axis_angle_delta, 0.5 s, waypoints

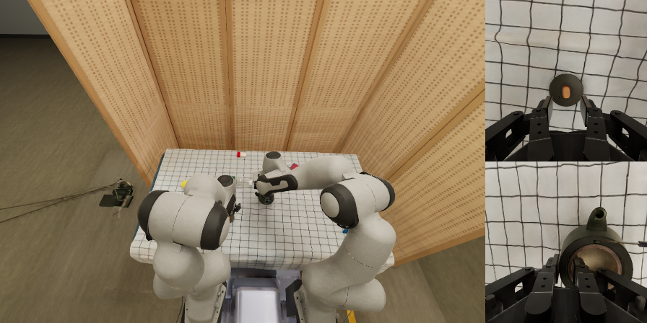R 451 -27 90, -16 0 -99, 99 1 -16, 15. L 352 180 80, 0 1 -100, 14 -99 -1, 35. Camera -127 75 1153, 62 4 -79, 7 -100 0

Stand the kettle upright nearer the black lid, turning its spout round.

right position: -1.5 1.1 -3.2; rotation: 0.01 -0.26 0.96 2.1; gripper: 0.0
left position: 0.0 0.0 0.0; rotation: -0.60 0.00 0.80 0.3; gripper: 3.5
